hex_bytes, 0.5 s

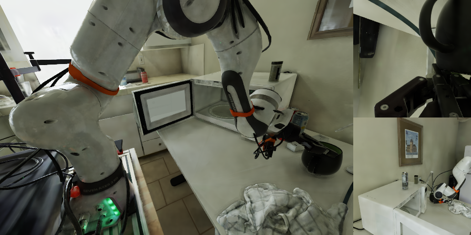R 501 353 374, 76 38 -52, 50 17 85, 6. Camera 469, -4 42 91, 100 9 0

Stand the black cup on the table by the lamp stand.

7FF8018007F880B7FFFFD
